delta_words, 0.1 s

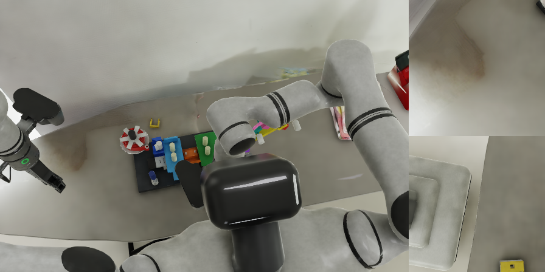R 48 823 284, 1 100 1, -42 0 91, 42. L -340 737 278, 0 100 0, 88 0 -48, 33. Camera 870, 0 88 48, 100 0 0

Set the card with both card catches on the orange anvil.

R left 1 down 8 near 2 tipaway 0 close 1 L right 0 tipaway 0 open 1
